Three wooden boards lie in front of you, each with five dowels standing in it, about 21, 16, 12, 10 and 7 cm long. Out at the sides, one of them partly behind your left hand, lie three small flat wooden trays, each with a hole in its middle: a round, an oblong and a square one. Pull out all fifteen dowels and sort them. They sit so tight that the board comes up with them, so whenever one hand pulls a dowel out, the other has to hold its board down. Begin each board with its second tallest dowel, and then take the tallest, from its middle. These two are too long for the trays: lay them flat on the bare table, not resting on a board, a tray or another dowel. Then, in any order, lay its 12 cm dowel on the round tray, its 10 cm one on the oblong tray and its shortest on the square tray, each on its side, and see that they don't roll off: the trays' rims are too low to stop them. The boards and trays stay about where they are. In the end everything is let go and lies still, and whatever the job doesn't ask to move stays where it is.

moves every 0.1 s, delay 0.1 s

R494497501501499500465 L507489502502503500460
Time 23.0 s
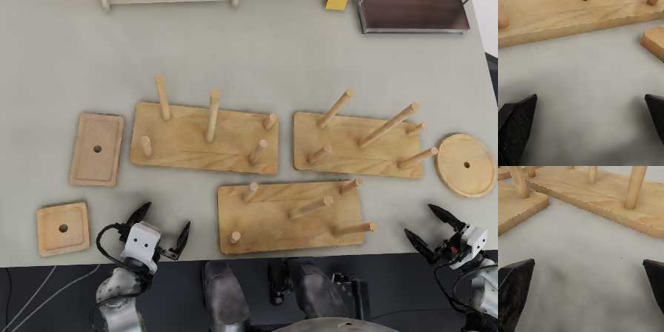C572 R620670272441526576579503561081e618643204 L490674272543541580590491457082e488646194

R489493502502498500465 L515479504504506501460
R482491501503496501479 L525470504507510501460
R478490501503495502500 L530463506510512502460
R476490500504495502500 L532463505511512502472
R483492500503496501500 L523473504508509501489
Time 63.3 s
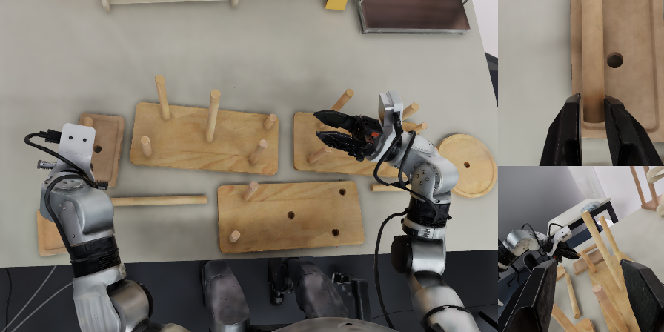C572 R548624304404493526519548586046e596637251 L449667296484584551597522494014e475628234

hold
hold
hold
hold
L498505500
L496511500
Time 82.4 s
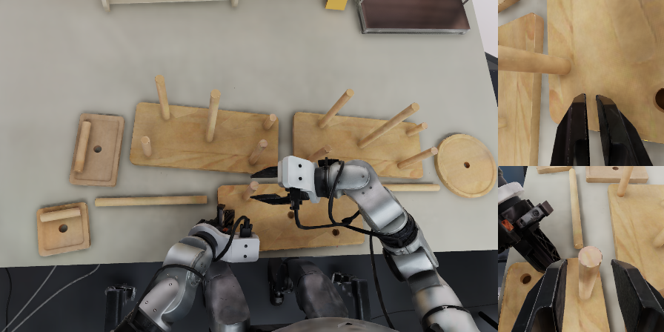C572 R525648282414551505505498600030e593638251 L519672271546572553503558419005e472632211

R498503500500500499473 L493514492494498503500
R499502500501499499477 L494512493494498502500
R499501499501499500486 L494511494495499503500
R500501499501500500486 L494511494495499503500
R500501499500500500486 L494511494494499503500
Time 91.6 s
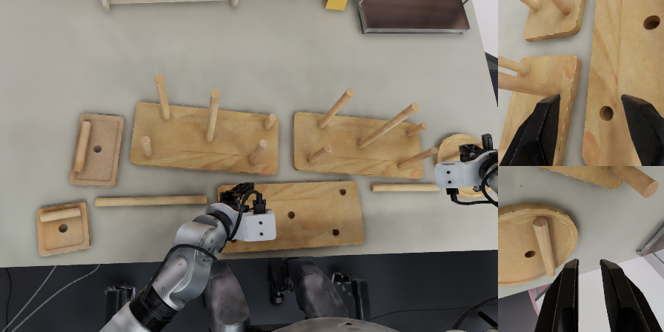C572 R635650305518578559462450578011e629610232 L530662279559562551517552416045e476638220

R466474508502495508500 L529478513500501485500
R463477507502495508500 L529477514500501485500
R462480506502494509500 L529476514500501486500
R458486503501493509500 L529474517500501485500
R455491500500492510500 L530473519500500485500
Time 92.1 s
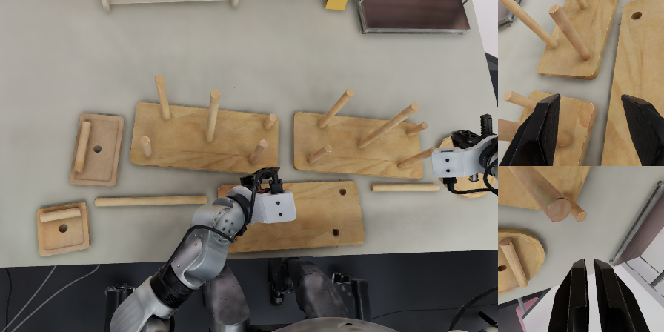C572 R621639308506577563462443573005e628608234 L541655285571551549527544414045e483643229

R463495499499494508500 L524476516501500488500
R466506495498494508500 L521477519500499488500
R466516492497493508500 L521476523500498487500
R467518492497493507500e499515502 L520476523500499488500
R468521492497494507500e498517503 L517478522499498489500
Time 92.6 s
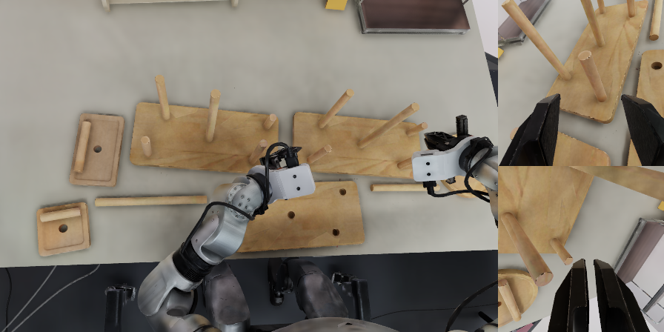C572 R607641306492579560463442572005e627610236 L551648294577541548537533413045e491646238

R469523492498495507500 L517478523499498489500
R473522492498495506500 L516478523500498489500
R470523495499495507500 L515477525500497489500
R468525496498494507500 L516476526500496488500
R473521497499495506500 L515476521501497490500
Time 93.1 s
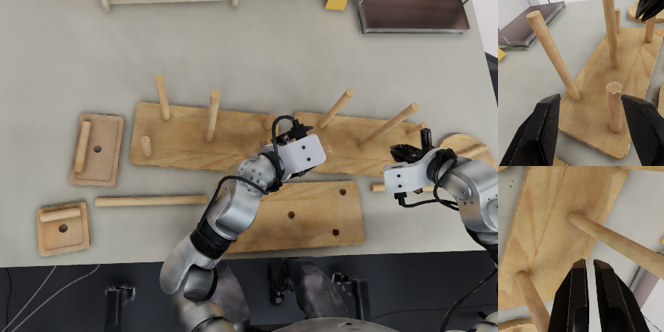C572 R595651303479581555464441572005e626617237 L557645303580535549544521413045e499645245

R474520505500497506500 L514479522500496489500
R473520511500499507500 L515478524500496488500
R474520513500499507500 L515478524500496488500
R483513511501500505500 L511479519501497491500
R486510510501499503500 L510480515502498492500
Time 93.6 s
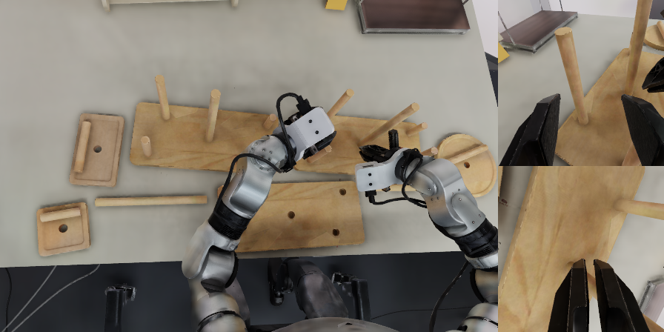C572 R585660306470579554469438572005e621624241 L562643312580530552552507415045e507643250

R486508510501499503500 L510480512503498492500
R487507510 L511480511503499493500
R489506508501499502500 L510479509504499494500
R490504507 L509478508505499494500
R489503506501499502500 L509479506505500494500
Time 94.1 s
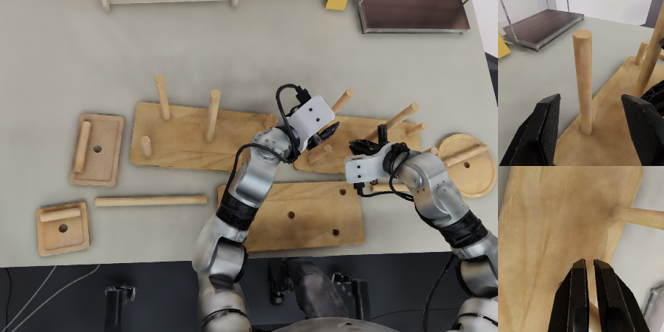C572 R581664310468577555472437572005e618627244 L564644317579528554556500417045e510642252

R489503506 L510478506505500494500
R489503505501499502500 L510477507505500495500
R490502505 L510477506505500495500
R491500503 L508478504506500496500
R491499501 L508478502506501496500
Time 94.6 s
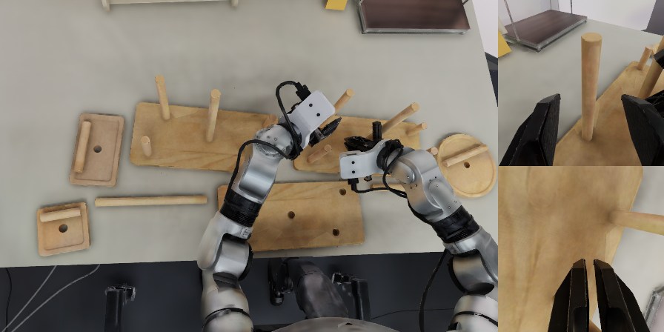C572 R580666312468577555474437573005e616628246 L565644319579527555558496419045e512641253

R492499500 L508477502507501496500
R492498500 L508477501507501497500
R492498500 L508477501507501497500
R491498500 L506482501505501498500
R494498500 L504489500503501499500
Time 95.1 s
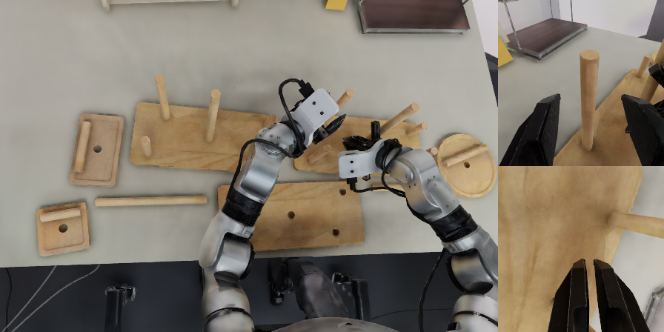C572 R579666312467577555474436572005e615628246 L566640319580523556558497418045e512641253

R496499500 L502495500
R497499499 L501498500
R498499500
hold
hold
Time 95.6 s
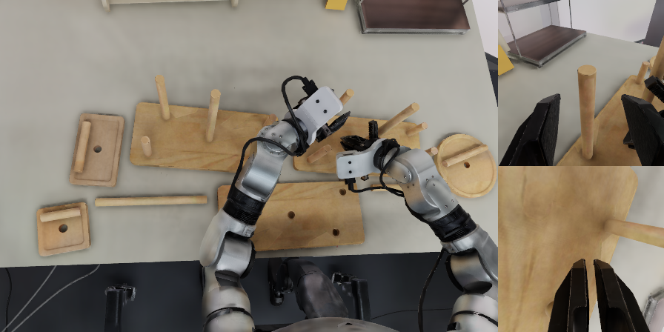C572 R578666312466576555473436571005e615628247 L567638319580521556557499418045e513640254

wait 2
R501508500499500501500 L506502506500500499495
R501514500 L512504512500499499495
R501517499 L512505513500499499487
R502518497498500500500 L509507511500499500489
R504520492495501499500 L505506507500499501486
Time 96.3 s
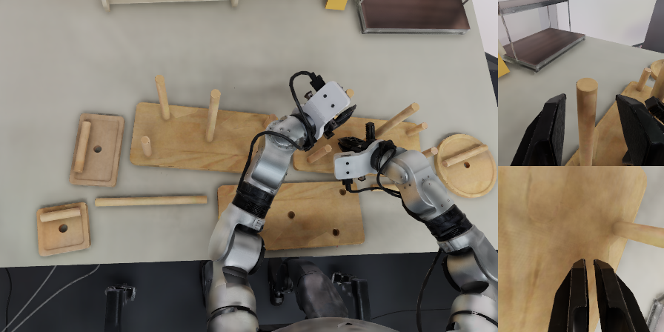C572 R578670313465576555473436572005e614629247 L571638322581520555557497418034e516637255

R506523487492501498500 L503504503500500501491
R506519488493501498500 L501502501500500501473
R505518489493501498500 L501501500500500501477
R505517489494501498500 L501500500500500501486
R505517489494501498500 L501500500501500501486
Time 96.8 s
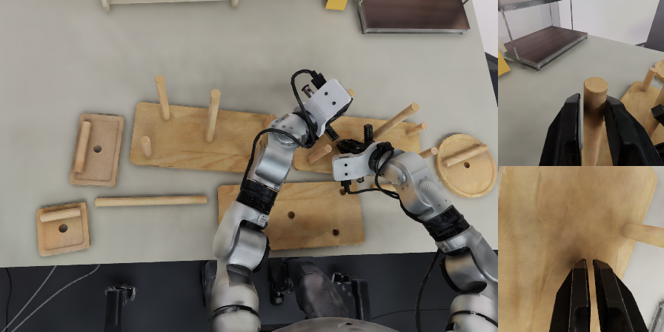C572 R578671312465576555473436572004e614630246 L572640324580520556558497418014e518636256

R504517489494500498500 L501500500501500501486
R508529479489501496500 L503486500505501498490
R511541470484501495500 L506472500508502496490
R512544468483502495500 L506468500509502495490
R511541470483501495505 L505458500509502495490
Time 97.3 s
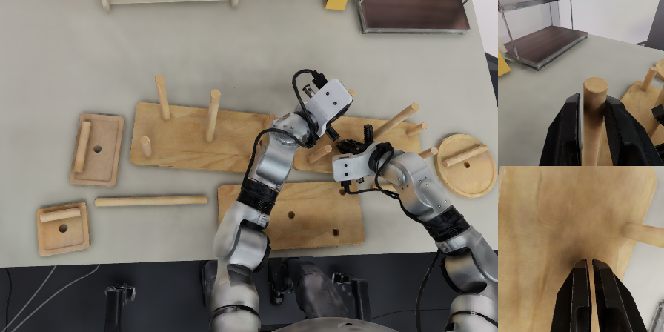C572 R578671312465576555473436572003e614630246 L572640324580521556558497418014e518635257

R511540470484501494505 L505448500509502495490
R512541470484501494505 L506442500509502495490
R512540470484502495505 L506443500509502495490
R511540470484501495505 L489483499498501505490
R511540471484501495505 L476495497497502511490
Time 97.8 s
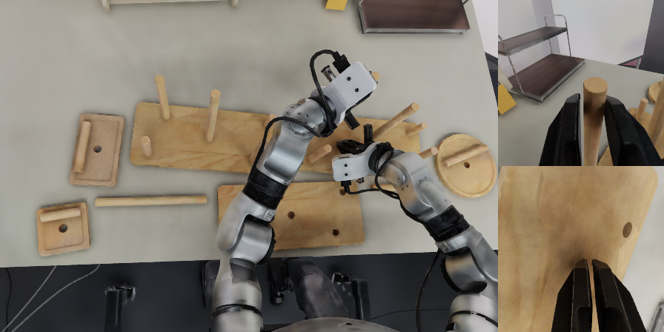C572 R578671312465576555473436572002e614630246 L574623324582513555555504417014e518630259

R508529480489501496505 L468494492498504515490
R505517489494501498505 L468496486497505518490
R504515490494501498505 L476498488496503513490
R502509494496501499505 L476500486496503514490
R500502498499501500505 L471502484496503516490
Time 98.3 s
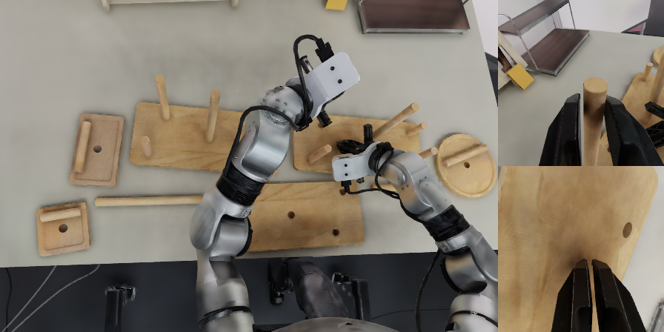C572 R578671312465576554473436572002e614630246 L560621321579533552550513415014e508624261

R500502499499500500505 L473501488497502513490
R501503498499500500505 L475506485496502513490
R501504498499500500505 L471508483496502515490
R502504497 L472506486497500513490
R502504497 L475509484496501513490
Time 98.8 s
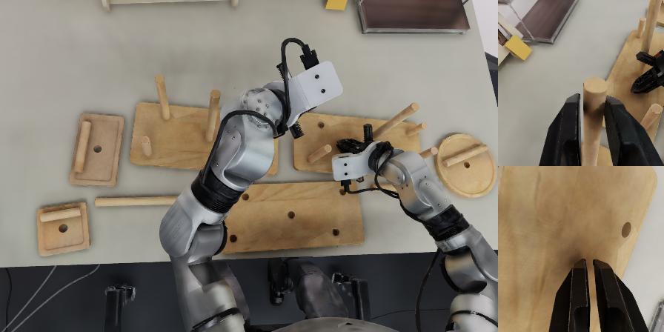C572 R578671312465576554473436572004e614630247 L548622314570553547543521412014e499620259

R502504497 L472513481495501514490
R502504497 L472511484496500513490
R502504497 L474515483496501514490
R501504497 L472519482495500515490
R501504498 L473517485496499513490
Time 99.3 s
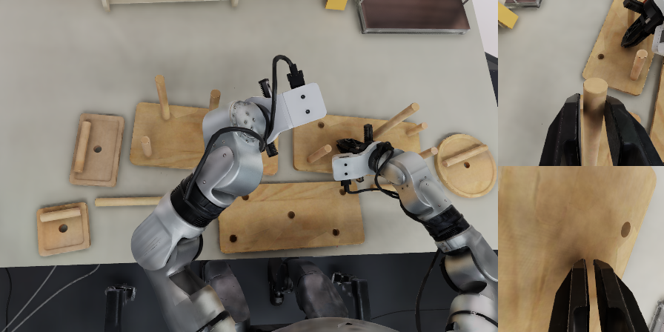C572 R578671312465576555473436572005e614630246 L537627306559570541535524409014e491616256

R501504498 L474520486496499514490
R501504498 L472523486496499516490
R501503498 L475519490497499513490
R501503498 L476522491498499514490
R501503498 L474525491498499516490
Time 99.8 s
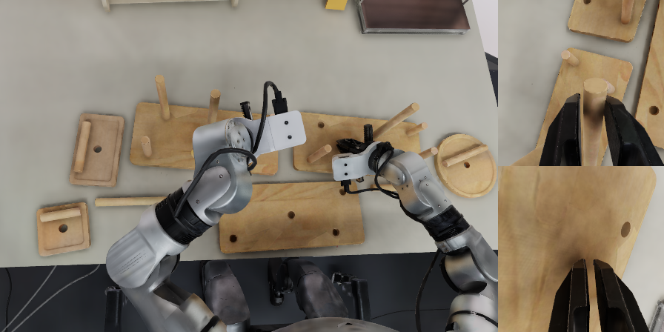C572 R578671312465576555473436572005e614630246 L527636299541584536527526407014e485614251

R501503498 L477521493499499514490
R501503498 L478522493498499514490
R501503498 L475527493498499515490
R501503498 L477524494498499513490
R501503498 L477525494498499514490
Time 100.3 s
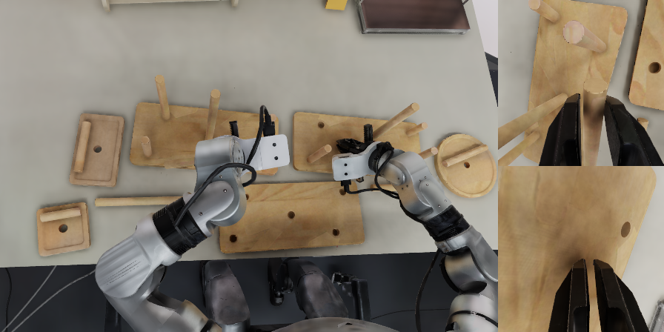C572 R578671312465576555473436572005e614630246 L518648294522593531518528406014e482614248

R501503498 L476527494498499516490
R501503498 L477525495498498514490
R501503498 L477524495499498514490
R501503498 L477522495499498513490
R501503498 L478521495499498513490
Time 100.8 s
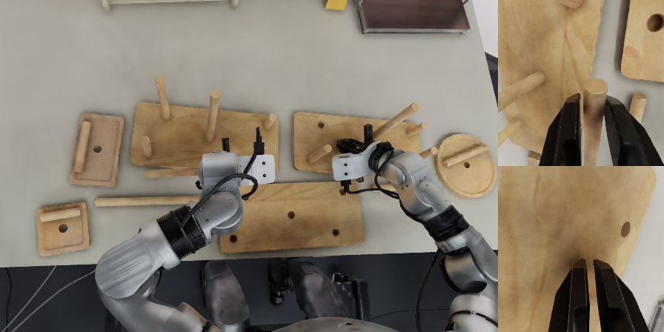C572 R578671312465576555473436572005e614630246 L511659290502596526509526404014e481615247

R501503498 L482515498499497510490
R501503498 L484512499500497508490
R501503498 L486510499500498507490
R501503498 L486508500501498507490
R501503498 L488507500501498506490
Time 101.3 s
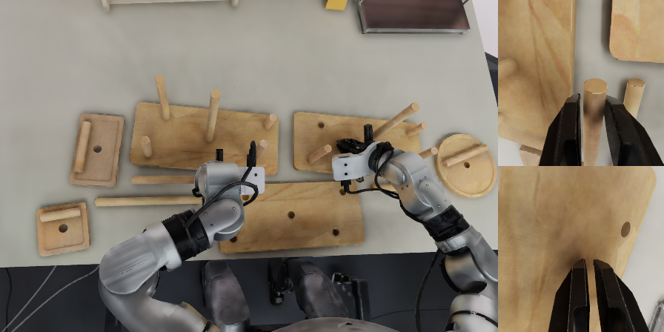C572 R578671312465576555473436572005e614630246 L506666287489597523504524403014e481617247

R501503498 L490505501501498505490
R501503498 L491505501501498504490
R501503498 L490505501501498504490
R501503498 L490505501502498504490
R501503498 L492503502502498503490
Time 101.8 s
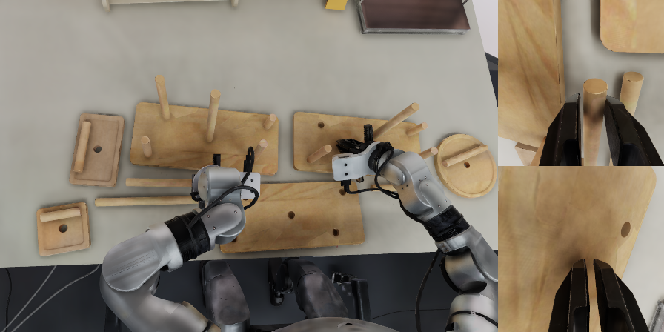C572 R578671312465576555473436572005e614630246 L504669286483596523502523403014e481617248

R501503498 L494501503502498502490
R501503498 L495499504502497501490
R501503498 L495498504502497500490
R501503498 L495498504502497500490
R501503498 L495498504502497500490
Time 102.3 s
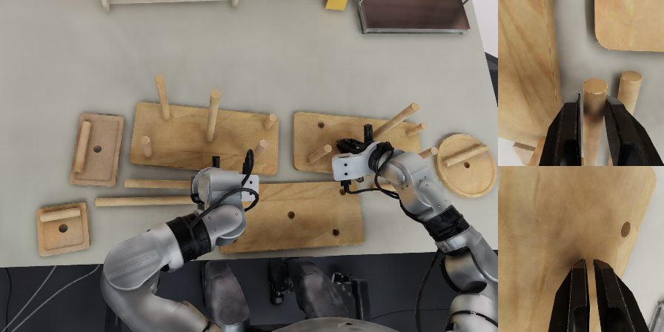C572 R578671312465576555473436572005e614630246 L503670285481596522501523403014e482618248

R501503498 L496498504
R501503498 L497498503
R501503498 L498499501
R501503498
R501503498
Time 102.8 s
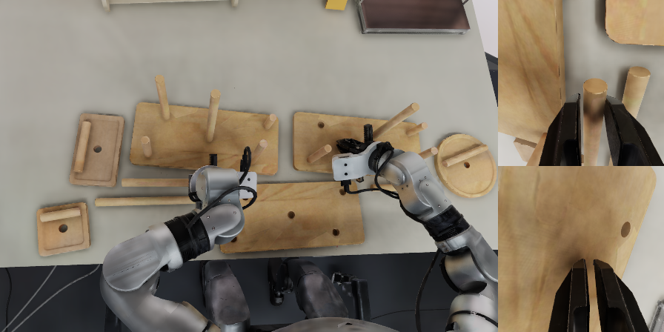C572 R578671312465576555473436572005e614630246 L502669286480595524503525403014e481618247

R501503498
R501502498
R501503498 L500506502
R501503498 L500512503
R501503498 L501514504
R501503498 L501512504500501501490
R501503498 L501508503
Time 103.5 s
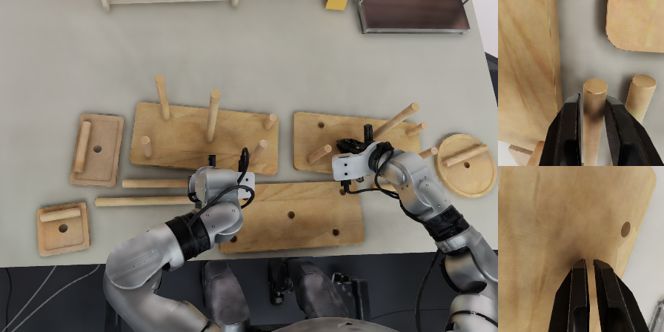C572 R578671312465576555473436572005e614630246 L502673287480595523504525403014e482620248

R501503498 L500505502
R501503498 L500504500499501501514
R501503498 L501503499
R501503498 L501502499
R501503498 L501501498499500500495
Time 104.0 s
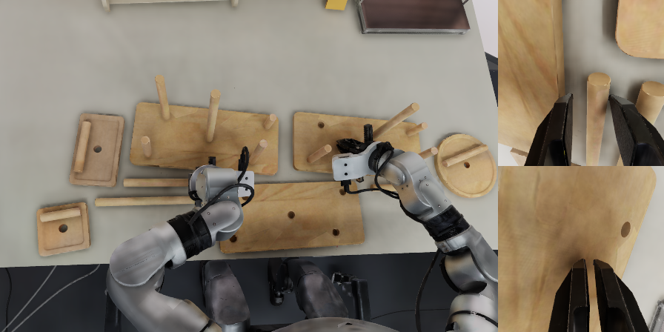C572 R578671312465576555473436572005e614630246 L502674288479595524503526403026e483621248

R500499500500500500500 L501498498499500500494
R500494502 L501495498
R500486501 L501487496499501499500
R500478501 L500481494
R494474497501503506540 L513481496501505495500
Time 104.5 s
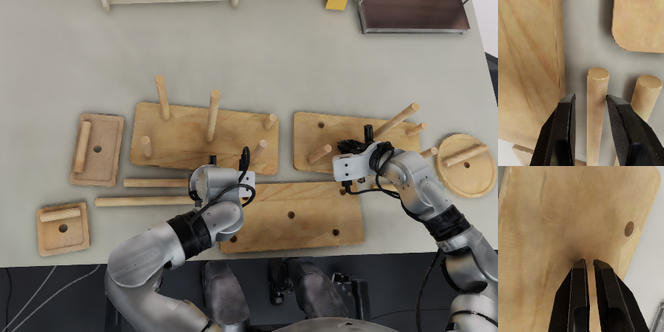C572 R579671311467579552472439574005e614629246 L502672287479595524503525403021e482619248

R486470496501506512540 L527484499503510492500
R484469491500508516527 L536485501504514490500
R488470488498509517508 L540484501505515490500
R492473493500507513500 L533487501504512493500
R495473496500506514500 L533489501504511493486
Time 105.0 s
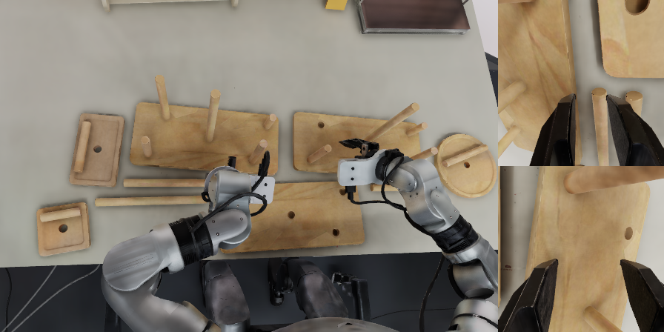C572 R576666304461578549489443582046e617630243 L513665287493595530491529405021e482618248

R500475495499507515500 L537491502505511492486
R501477497500507513500 L532493502504509493494
R502474498500507513500 L532494503504509494500
R506474498500507514500 L536496505505509493500
R507476499500507512500 L533496505505508494500
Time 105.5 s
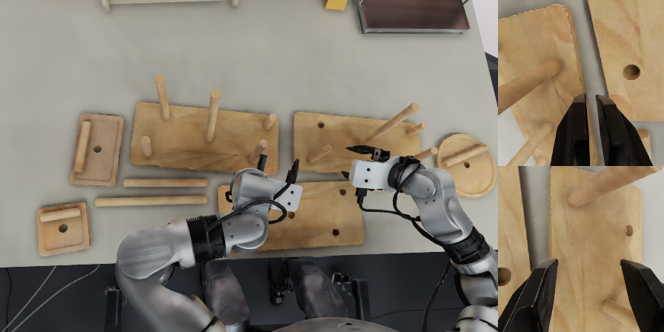C572 R577661299453575547507451587046e620631238 L527663287508594534480535408006e486620252

R507474501500507513500 L532497507506507494500
R509473501500507513500 L535499507506507494500
R511476502500507512500 L533500507505506495500
R512475503500507513500 L533501505505506496500
R515475504500508514500 L536502505506506495500
